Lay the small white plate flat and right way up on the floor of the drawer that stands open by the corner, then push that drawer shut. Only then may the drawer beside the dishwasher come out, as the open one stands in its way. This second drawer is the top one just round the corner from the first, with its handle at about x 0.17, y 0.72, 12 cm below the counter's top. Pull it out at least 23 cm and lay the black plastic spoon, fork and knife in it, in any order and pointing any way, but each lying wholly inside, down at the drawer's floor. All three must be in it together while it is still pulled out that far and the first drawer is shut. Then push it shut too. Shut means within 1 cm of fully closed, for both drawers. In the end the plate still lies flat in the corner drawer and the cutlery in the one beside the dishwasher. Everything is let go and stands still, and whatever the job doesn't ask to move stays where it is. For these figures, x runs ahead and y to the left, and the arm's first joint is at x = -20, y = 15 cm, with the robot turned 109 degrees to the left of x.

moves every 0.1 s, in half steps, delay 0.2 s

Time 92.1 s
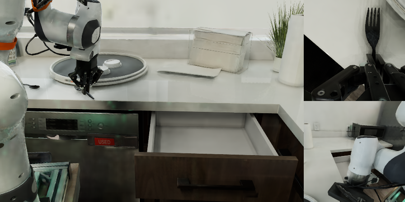C524 R440604508482597519578501563007e448473401

R604462478502468499493
R569476486501474502493
R566482491501474504493
R571484494501472504493
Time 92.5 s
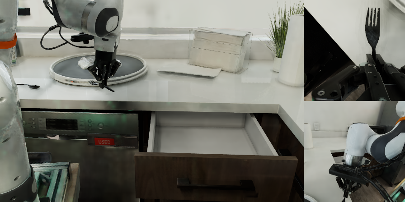C524 R458597504483597517569500573007e448470395

R584484496501470504493
R574486497501474504493
R580486495501474504493
R583488490501472502493
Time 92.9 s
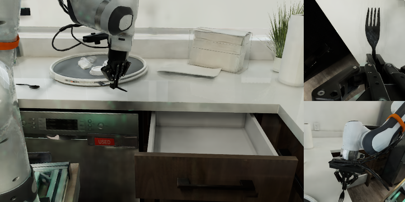C524 R470597502480597514559500581007e453472395

R592488488501470502493
R576486490501474502493
R577486484502476501493
R577486479502474501493
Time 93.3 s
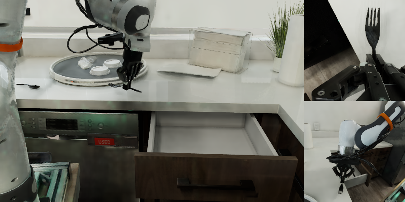C524 R482598500478597512549501587007e459474395

R585486471501472502493
R572484475501478502493
R573484470501478502493
R573484464502478501493
